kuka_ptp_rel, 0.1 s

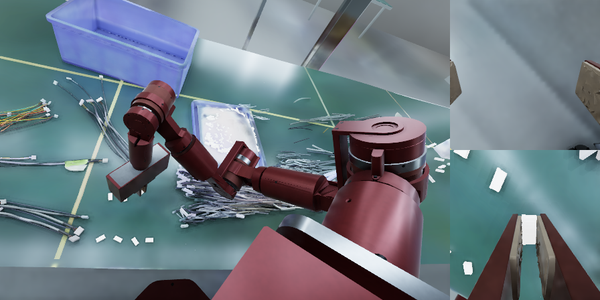R joints 158 -87 -110 -91 22 131 25, 462 -221 64, 0 0 -100, 4 -100 0, 8. L joints 62 88 -74 -78 8 52 -20, 518 407 -151, 52 0 -85, -1 -100 -1, 74. Base. Head -52 62. Camera 249 -56 654, 20 -61 -77, -72 -62 31

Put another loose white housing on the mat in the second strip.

R: PTP_REL {A1 -0.58, A2 0.15, A3 -0.28, A4 0.40, A5 -0.11, A6 -1.05, A7 0.00}
R: GRIP(0.0)
